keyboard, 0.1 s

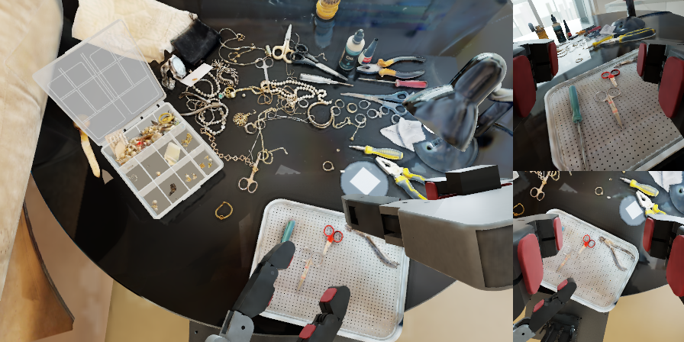R 218 507 115, -7 95 30, 98 1 19, 106. L 115 652 17, 54 22 81, 75 30 -59, 106. Camera 753, 3 95 30, 100 -3 0

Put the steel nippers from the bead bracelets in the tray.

L> d1 r1 x1
